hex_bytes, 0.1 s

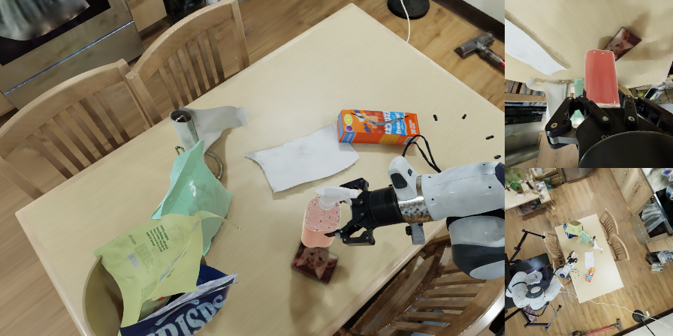R 164 772 266, -76 65 2, -5 -2 -100, 68. Camera 918, 0 89 45, 100 0 0

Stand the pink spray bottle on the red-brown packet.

80F8A58017CA7FB7E2AFB
